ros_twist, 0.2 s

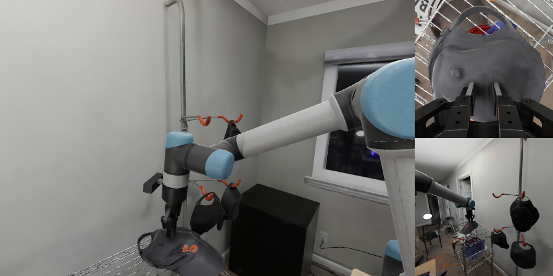R 532 317 183, 9 5 -99, 57 -82 1, 19. Camera 59 636 576, 70 -69 -18, -70 -71 1

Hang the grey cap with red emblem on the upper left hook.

twist: {linear: {x: 0.036, y: -0.162, z: 0.265}, angular: {x: 0.18, y: -0.40, z: -0.42}}
gripper: {position: 0.000}
